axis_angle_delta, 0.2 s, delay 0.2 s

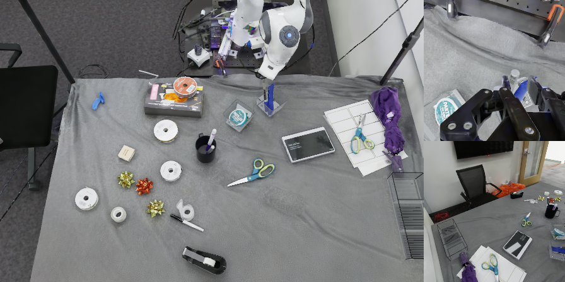R 298 58 159, -26 -7 -96, -24 97 0, 32. Camera 1208 -183 1381, -45 1 -90, 0 100 1

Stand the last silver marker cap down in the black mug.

position: -0.5 -0.2 -4.0; rotation: -0.14 -0.62 0.77 0.9; gripper: 3.2
